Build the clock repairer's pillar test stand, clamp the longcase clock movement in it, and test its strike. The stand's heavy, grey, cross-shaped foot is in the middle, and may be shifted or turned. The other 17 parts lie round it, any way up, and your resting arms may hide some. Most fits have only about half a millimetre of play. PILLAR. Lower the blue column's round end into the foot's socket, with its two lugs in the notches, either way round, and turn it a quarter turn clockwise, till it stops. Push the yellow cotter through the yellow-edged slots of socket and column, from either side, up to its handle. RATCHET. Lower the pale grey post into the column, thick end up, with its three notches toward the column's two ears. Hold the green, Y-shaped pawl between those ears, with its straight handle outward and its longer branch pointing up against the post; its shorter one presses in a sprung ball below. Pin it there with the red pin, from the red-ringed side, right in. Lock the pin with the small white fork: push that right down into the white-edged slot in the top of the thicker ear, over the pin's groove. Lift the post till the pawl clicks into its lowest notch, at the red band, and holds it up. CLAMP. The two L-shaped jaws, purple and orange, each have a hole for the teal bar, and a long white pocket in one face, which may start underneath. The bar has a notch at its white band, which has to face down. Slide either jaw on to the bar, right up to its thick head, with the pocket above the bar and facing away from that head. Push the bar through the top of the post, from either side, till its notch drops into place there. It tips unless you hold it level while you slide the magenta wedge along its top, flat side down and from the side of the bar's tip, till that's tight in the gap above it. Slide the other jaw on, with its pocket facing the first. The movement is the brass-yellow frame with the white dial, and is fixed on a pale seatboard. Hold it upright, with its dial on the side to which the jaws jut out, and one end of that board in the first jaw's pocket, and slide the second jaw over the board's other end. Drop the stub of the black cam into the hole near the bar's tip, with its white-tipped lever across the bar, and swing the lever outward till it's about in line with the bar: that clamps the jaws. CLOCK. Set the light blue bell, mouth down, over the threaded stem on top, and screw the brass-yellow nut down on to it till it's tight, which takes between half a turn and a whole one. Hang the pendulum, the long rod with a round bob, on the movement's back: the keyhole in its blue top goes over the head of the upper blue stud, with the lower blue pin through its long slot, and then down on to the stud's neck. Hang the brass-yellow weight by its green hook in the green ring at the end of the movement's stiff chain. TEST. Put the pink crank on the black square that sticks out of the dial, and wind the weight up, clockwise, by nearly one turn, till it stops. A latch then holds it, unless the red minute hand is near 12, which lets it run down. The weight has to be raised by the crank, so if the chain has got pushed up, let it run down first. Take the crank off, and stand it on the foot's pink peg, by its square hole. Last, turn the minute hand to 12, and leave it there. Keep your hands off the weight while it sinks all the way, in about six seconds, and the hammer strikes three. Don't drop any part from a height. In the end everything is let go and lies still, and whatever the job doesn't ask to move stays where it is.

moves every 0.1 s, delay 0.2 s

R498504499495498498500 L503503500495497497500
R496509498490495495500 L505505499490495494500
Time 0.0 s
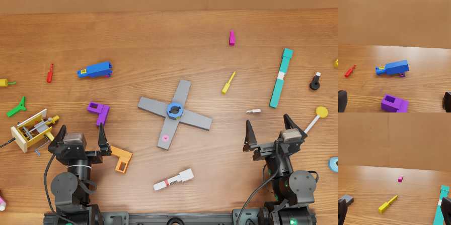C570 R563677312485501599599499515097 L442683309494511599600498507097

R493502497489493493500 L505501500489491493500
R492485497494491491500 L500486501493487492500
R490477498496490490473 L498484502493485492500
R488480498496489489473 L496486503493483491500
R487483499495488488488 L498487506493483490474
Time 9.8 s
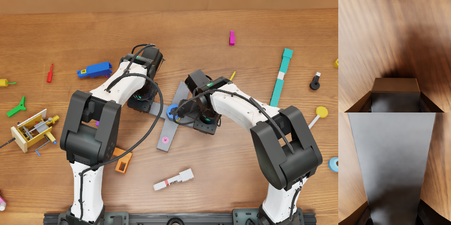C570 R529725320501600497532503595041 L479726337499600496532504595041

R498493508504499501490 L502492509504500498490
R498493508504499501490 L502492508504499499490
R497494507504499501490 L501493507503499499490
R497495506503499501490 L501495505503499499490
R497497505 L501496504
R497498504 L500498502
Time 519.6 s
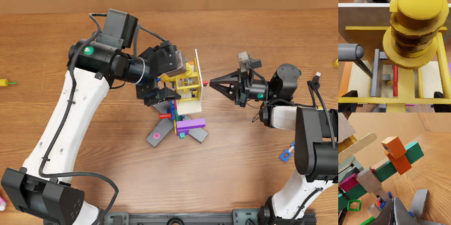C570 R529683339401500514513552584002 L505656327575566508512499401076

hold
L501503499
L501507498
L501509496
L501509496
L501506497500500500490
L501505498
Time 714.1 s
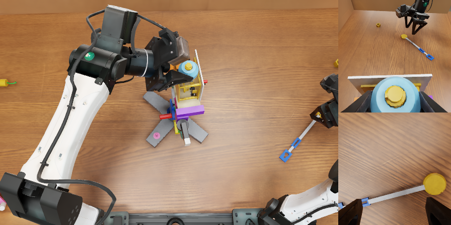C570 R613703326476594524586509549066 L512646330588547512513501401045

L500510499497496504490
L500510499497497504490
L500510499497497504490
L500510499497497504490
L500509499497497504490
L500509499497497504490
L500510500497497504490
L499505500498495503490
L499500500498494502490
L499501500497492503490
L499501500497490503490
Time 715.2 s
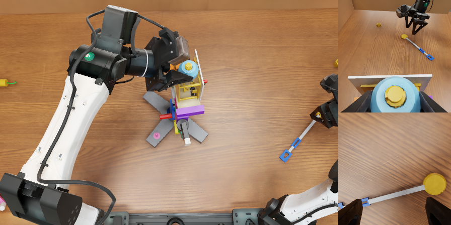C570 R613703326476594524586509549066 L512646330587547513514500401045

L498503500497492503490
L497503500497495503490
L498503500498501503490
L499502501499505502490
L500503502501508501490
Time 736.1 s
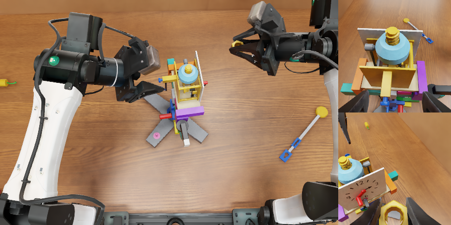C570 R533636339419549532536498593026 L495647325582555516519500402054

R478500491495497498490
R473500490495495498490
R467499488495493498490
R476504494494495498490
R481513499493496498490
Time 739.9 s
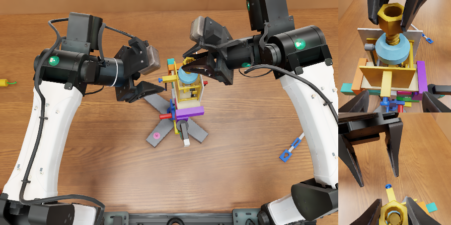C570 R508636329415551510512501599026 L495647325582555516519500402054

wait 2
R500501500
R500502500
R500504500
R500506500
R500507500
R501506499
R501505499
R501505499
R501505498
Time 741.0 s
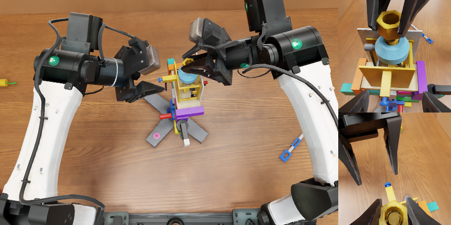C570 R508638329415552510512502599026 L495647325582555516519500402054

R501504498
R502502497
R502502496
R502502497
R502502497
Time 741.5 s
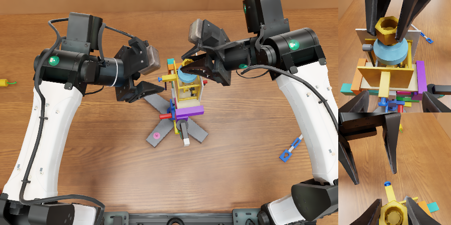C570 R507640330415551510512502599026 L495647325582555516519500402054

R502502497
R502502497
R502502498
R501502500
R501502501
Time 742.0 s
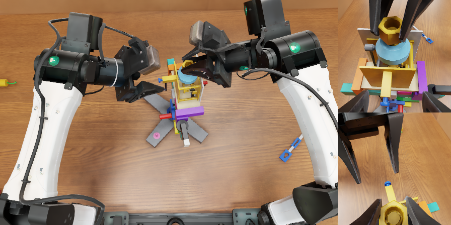C570 R507640329414551510512501599026 L495647325582555516519500402054

R501502501
R501502501
R501502501
R501502501
R501502501
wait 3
R500501501500503500490
R500501502500507499490
R500501501499511499490
R500501501499513499490
R500502501498515499490
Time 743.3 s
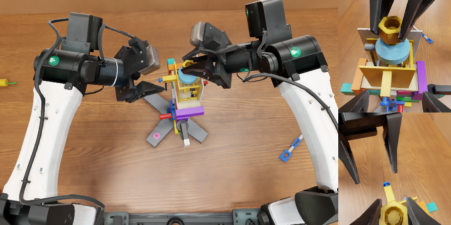C570 R508640329414550514515499599026 L495647325582555516519500402054

R501503501497516500490
R501502501496517500490
R501503502495518500490
R501503503495518500490
R502503503496518500490
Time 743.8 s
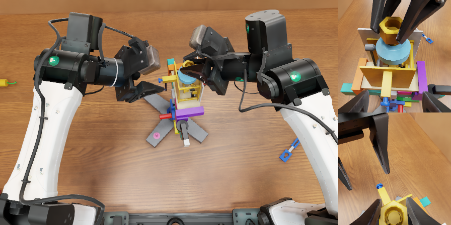C570 R507640329418549530533497594026 L495647325582555516519500402054

R502503502496517500490
R502503502496516500490
R501502503497516500490
R501502503497516500490
R502503503498515501490
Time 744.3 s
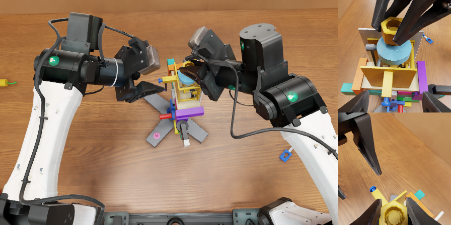C570 R508640330426550545551498586026 L495647325582555516519500402054

R502503503498515501490
R502503502498515501490
R502503502497514500490
R502503502497514500490
R502502502498514501490
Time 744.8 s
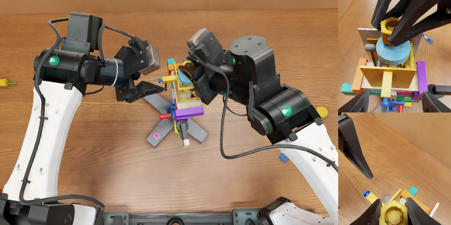C570 R508640330434549557565498576026 L495647325582555516519500402054

R502502502498514501490
R502502502498514501490
R502503502499514501490
R502503502499514501490
R502503502498514501490
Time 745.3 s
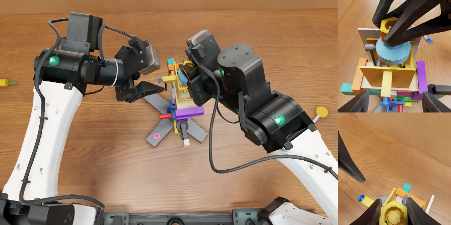C570 R508640331445550567577499564026 L495647325582555516519500402054

R502504501498514500490
R502503502498514500490
R501503502498514500490
R501503503498514500490
R500503504498514501490
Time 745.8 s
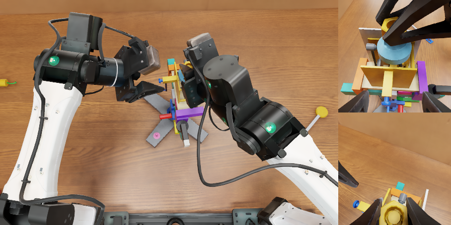C570 R509640331459549577588498548026 L495647325582555516519500402054

R500502504498514501490
R499502503498514501490
R498502503498514500490
R498502503498514501490
R499501503499515501490
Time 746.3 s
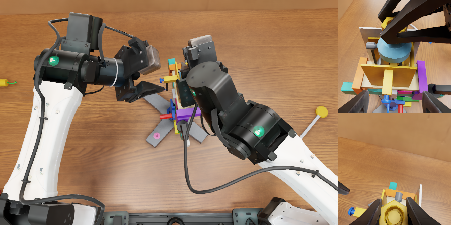C570 R510640331473549583595499532026 L495647325582555516519500402054

R498501503499515501490
R498501502499516501490
R497501503499516502490
R497502502499516503490
R496502502499516503490
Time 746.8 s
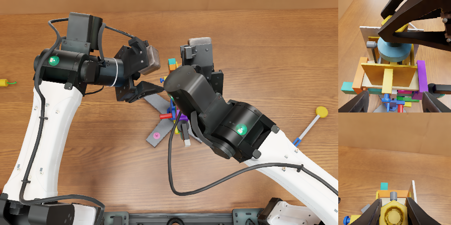C570 R511640331491549587599497512026 L495647325582555516519500402054

R496501502499516503490
R495501502500515503490
R495501502500513504490
R494501502500512504490
R494502502500511504490
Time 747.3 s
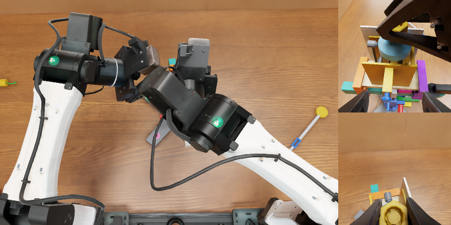C570 R512640332510549586600496491026 L495647325582555516519500402054

R494501502501511504490
R494501502500510504490
R493502502500509504490
R493502502500508505490
R493501501500508505490
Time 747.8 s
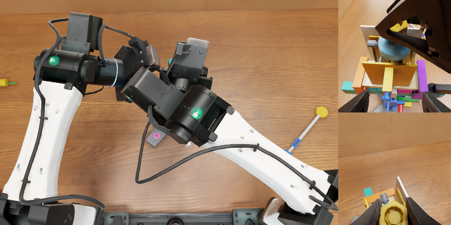C570 R513640332523549584597496476026 L495647325582555516519500402054

R493501501500508505490
R493501502501508505490
R493502502501505505490
R493502502500503505490
R493502501499501504490
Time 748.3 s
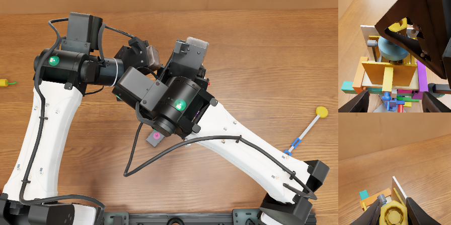C570 R513640332531549582594496466026 L495647325582555516519500402054

R492502501499500503490
R492502501
R494502500
R495502500
R496502499
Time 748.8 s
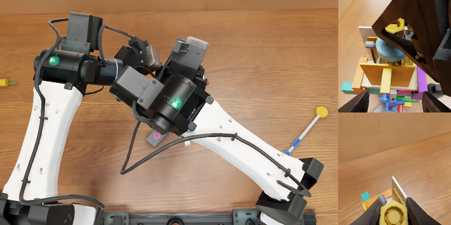C570 R512640332532548581593499463026 L495647325582555516519500402054

R497501499
R498501499
R498501500
R498502499
R499502499
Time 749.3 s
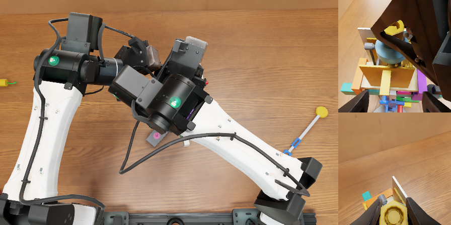C570 R512640332532549581593500464026 L495647325582554516519500402054

R499502499
R499501499
hold
R499501499499500500526 L493500505499499500500
R499501499499500500526 L486499510498499500500
R499500500500500500520 L483501519498498500500
R504493502503501500500 L486502526500499499500
R506490502504501500500 L487509532499499498500
R506490501504501500500 L488511534499499498500
R506490501504502500500 L490511532498499498500
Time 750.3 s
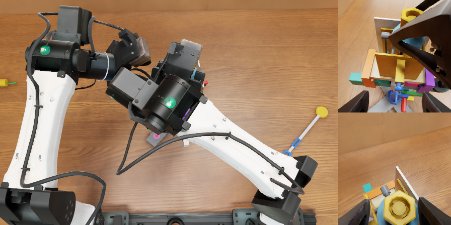C570 R510644331530553579594498466050 L489648330581556517523496403054

R506491501503501500500 L493509527
R505492500503501501500 L494507523499500498500
R504493499 L495506520499499498500
R503494499 L496505517
R502496499 L497504514499500498500
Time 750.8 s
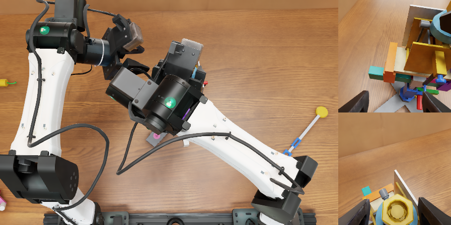C570 R510642331532551580594497465050 L485653341581556517526492404054

R500498498500497501500 L498501511
R498498498500494500500 L499501507
R501501498499490498500 L500500505
R502505499497487496500 L500500504
R501509498495483493500 L500500504
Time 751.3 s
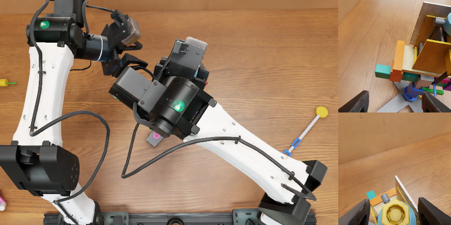C570 R510639332527548583594504467050 L484654344581556517527491404054

R500511498494481492500 L500500504
R501513499494478491500 L500500504
R500514500494476491500 L500501502
R499515499494473490500
R496516499494471490500
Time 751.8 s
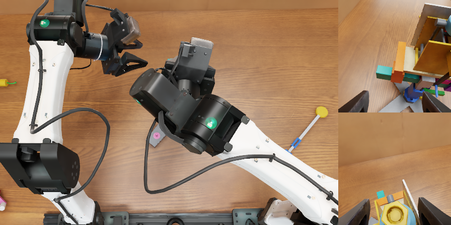C570 R511637331509545589599508486050 L484654345582555517526491404054

R494517498494469490500
R491518498495468491500
R489518497495468491500
R487518496495468492500
R486517496496468493500
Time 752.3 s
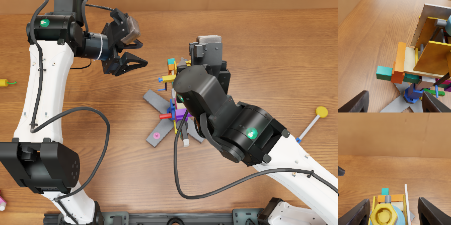C570 R513636331484545588599504515050 L484654345582554517526491404054

R486516495496469495500
R486515494496469496500
R485514494497469497500
R485514493497469497500
R485514492497469497500
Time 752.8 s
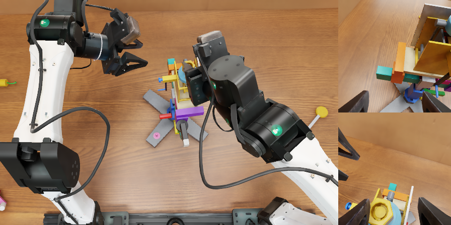C570 R513637332461548579590500544050 L484654345582554517526491404054

R486514491497469497500
R486514491497469498500
R486514491497468498500
R486514491496467498500
R486514493496466498500
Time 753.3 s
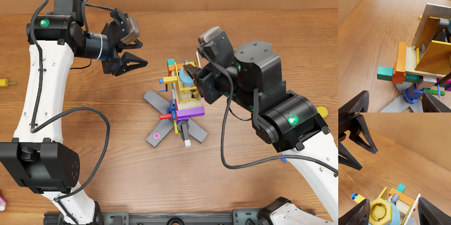C570 R513637331441548565574498568050 L484654345582554517526491404054

R486514493496466499500
R485515494497469500500
R485515495497473500500
R487515496497480500500
R491515498496487500500
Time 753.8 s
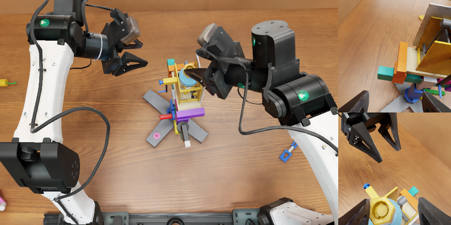C570 R511638330424549543548497588050 L484654345582554517526491404054

R494515499495492500500
R496516501495495500500
R496513502495495500500
R496511501495496501500
R497509501496496501500
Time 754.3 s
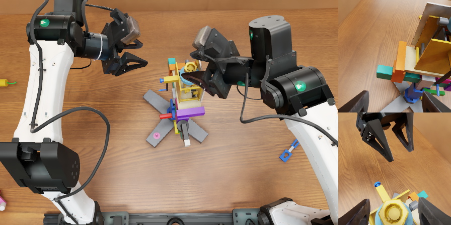C570 R510639328421550535538497592050 L484654345582554517526491404054

R498502500499498502500
hold
hold
hold
hold
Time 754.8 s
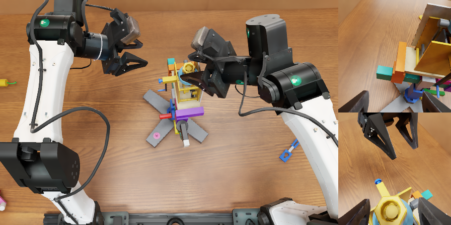C570 R509642329419551530536500593050 L484654345582554517526491404054

hold
R501502500
R501502500
hold
hold
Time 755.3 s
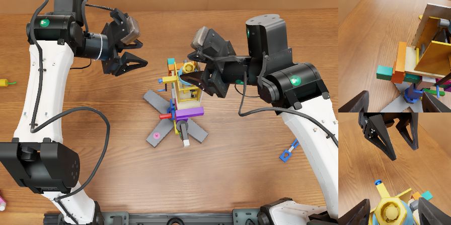C570 R509641329419550530535500594050 L484654345582554517526491404054

hold
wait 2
R500499500500500499460
R500499500500500499460
R500499500500500499472
R500499500500500500473
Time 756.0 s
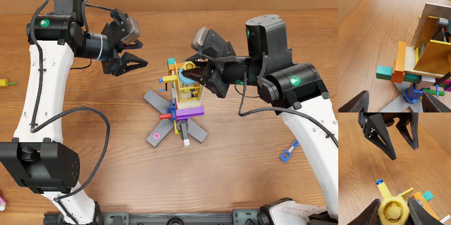C570 R509642329419550530535501594029 L484654345582555517526491404054

R500499500500500500473
R499499498501504500490
R499500497502508500490
R500501497502511500490
R500501496500513500490
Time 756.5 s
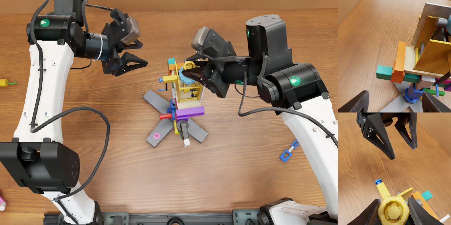C570 R509642329420550532537500593029 L484654345582555517526491404054

R499501497499514501490
R500502498499515501490
R500502498499515501490
R501502499499515500490
R501502500499514500490
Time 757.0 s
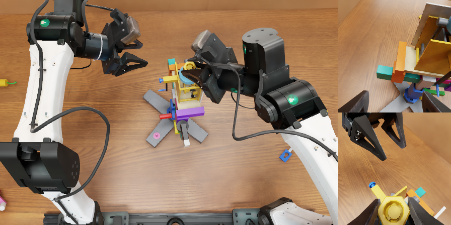C570 R509642329426549545551499586029 L484654345582555517526491404054

R502502500500514500490
R502502500500514501490
R502501500500514501490
R502502500500514501490
R502502500500514500490
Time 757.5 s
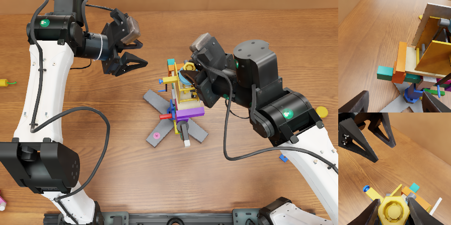C570 R509642329434549557565499576029 L484654345582555517526491404054

R502502500500514500490
R502502500500514500490
R503502500500514501490
R503502500500514501490
R503502500500514501490
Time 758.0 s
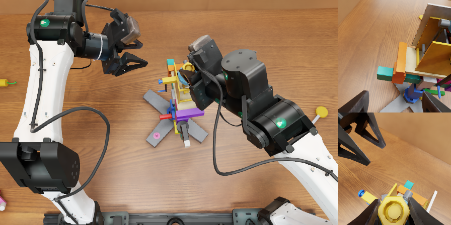C570 R509642329443550565575499567029 L484654345582555517526491404054

R502502500500514501490
R503503500500514500490
R503503500500515500490
R503503501500515500490
R503503501500515500490
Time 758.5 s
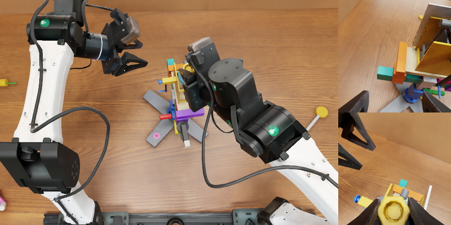C570 R509642329454549574585500553029 L484654345582555517526491404054

R502503502500515500490
R501502503500515500490
R501502503500515499490
R501502503500515500490
R501502502500516500490
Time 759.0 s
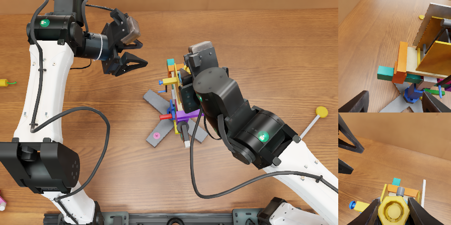C570 R510642329467549581593500538029 L484654345582555517526491404054

R501502502500516500490
R500502502500516500490
R500502502500517500490
R500502501501517500490
R500502501501518501490
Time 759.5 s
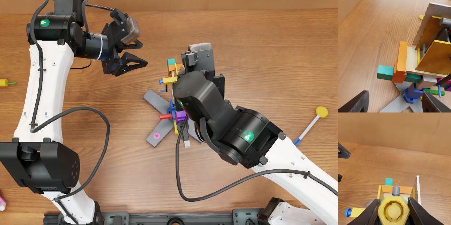C570 R510642329482549585598500520029 L484654345582555517526491404054

R500502501501518501490
R499501501501517501490
R498501501502516501490
R498501501502515502490
R497501501502514502490
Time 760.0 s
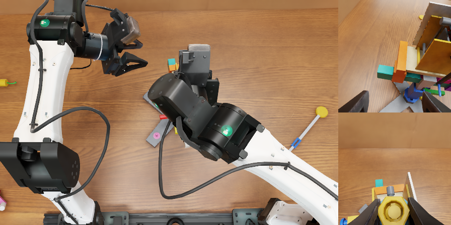C570 R511642330501550587600498499029 L484654345582555517526491404054

R497501500502513502490
R496501500503512501490
R495500500503511501490
R495500500503510502490
R495500500503509502490
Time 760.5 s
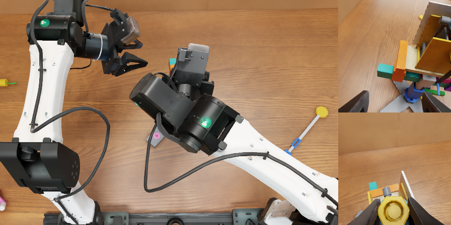C570 R512642330516550585598499482029 L484654345582555517526491404054

R494500500502509502490
R494500500502509502490
R494500500503508502490
R494500500504508502490
R493500500503507501490
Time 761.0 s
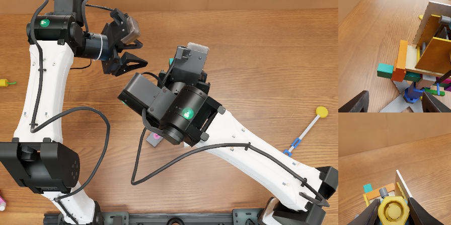C570 R512643330526550583596499471029 L484654345582555517526491404054

R493500500503507501490
R493500501503505501490
R493500501504503501490
R494500500503501500490
R494500500
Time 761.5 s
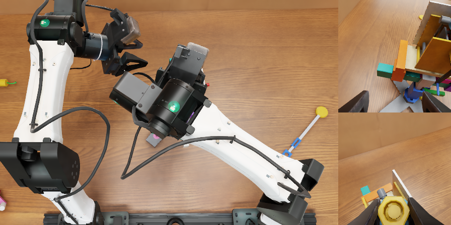C570 R512643330533550580593500462029 L484654345582555517526491404054

R494500500
R495500500
R497500500
hold
hold
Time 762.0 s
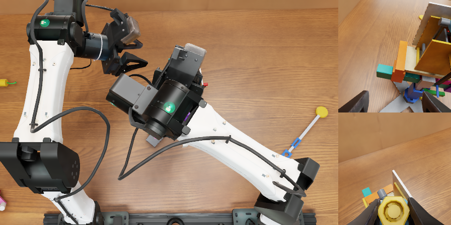C570 R511642330533548581592501462029 L484654345582555517526491404054

hold
R500500499500500500526
R501500499499500500526
R501500499500500500520
hold
R502499500
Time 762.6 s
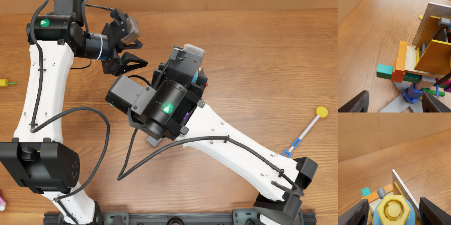C570 R511643330534548581592500462053 L484654345582555517526491404054

R502499499
R503499499
R502499499
R501498498500498501500
R500497496500495501500
R501497497500492501500
R504493497500489500500
R506492497500486499500
R507494497499485497500
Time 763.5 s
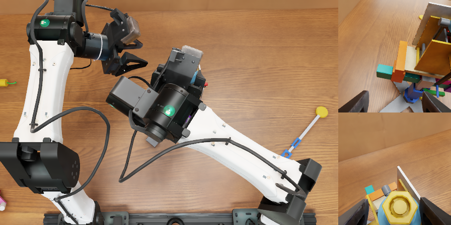C570 R509644330529548583594503466053 L484654345582555517526491404054

R506497497498483495500
R505498499498482495500
R506499500498480495500
R507499500499478494500
R505500499499475494500
